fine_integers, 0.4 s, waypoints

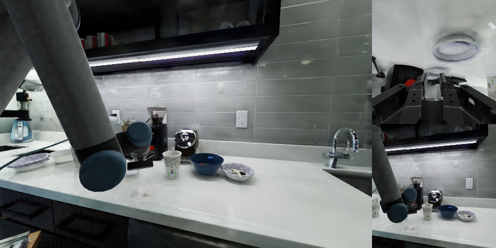R 431 330 79, 14 81 -58, -98 17 0, 22. Camera 307 -313 310, 52 85 -10, 85 -52 0
43065,32991,7926,-14743,17598,7662,2165

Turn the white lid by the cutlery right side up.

43445,35127,3503,-14767,17564,7669,2161
